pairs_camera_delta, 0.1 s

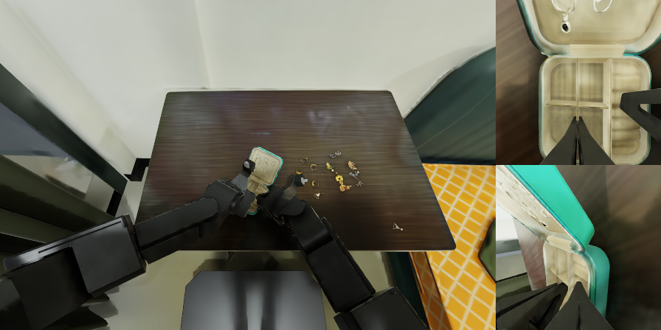R 35 95 646, -55 -15 82, 56 67 49, 0. L -21 96 654, 21 14 97, 86 45 -25, 1. Base. Camera 637, 0 -50 -87

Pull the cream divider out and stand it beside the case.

R: position x=+1 y=+1 z=+7 rotation rx=-1.1 ry=+0.8 rz=-0.3 | L: position x=+0 y=-2 z=-5 rotation rx=+0.5 ry=+0.8 rz=+0.2 grip=-1
